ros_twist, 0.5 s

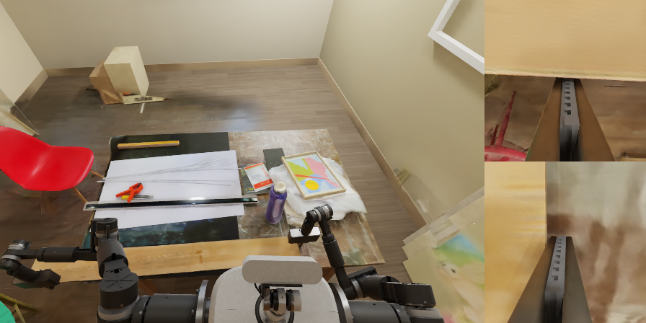R 398 -220 13, -2 -1 -100, 12 -99 1, 0. L 168 953 7, -1 0 -100, 13 -99 0, 0. Camera -104 77 1237, 65 1 -76, 3 -100 1

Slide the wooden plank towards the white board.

right_twist: {linear: {x: -0.026, y: 0.180, z: -0.001}, angular: {x: 0.01, y: 0.00, z: -0.05}}
right_gripper: {position: 0.000}
left_twist: {linear: {x: 0.051, y: 0.002, z: 0.000}, angular: {x: 0.00, y: 0.01, z: -0.06}}
left_gripper: {position: 0.000}
